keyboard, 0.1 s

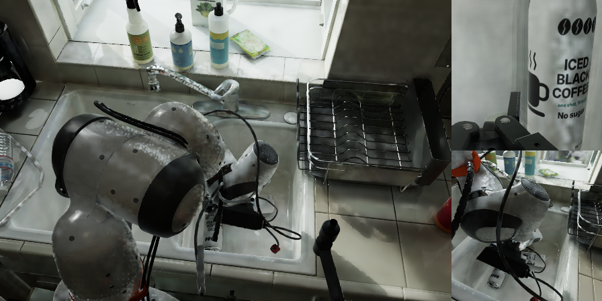R -14 1030 539, -31 95 1, -95 -31 6, 71. Camera 919, 0 79 61, 100 0 0

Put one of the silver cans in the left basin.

> f1 j1
